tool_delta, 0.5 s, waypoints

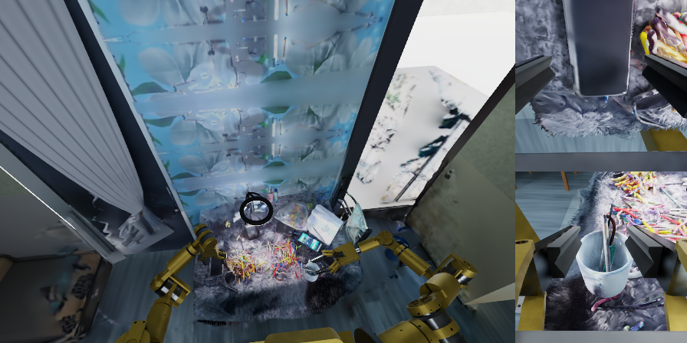R 269 1198 460, -84 52 -16, -18 1 98, 48. L -286 1258 509, -1 100 0, 100 1 6, 88. Camera 1318, -2 71 70, 100 3 0

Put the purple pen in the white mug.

R525508450491454499507 L500500500500500500499
